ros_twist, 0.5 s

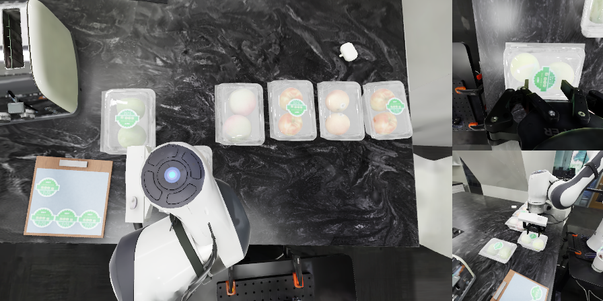R 469 199 93, -1 0 -100, 100 -4 -1, 68. Camera 461 173 700, 12 -11 -99, -6 -99 11

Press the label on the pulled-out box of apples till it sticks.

twist: {linear: {x: -0.019, y: -0.009, z: 0.035}, angular: {x: -0.04, y: 0.07, z: 0.36}}
gripper: {position: 0.068}
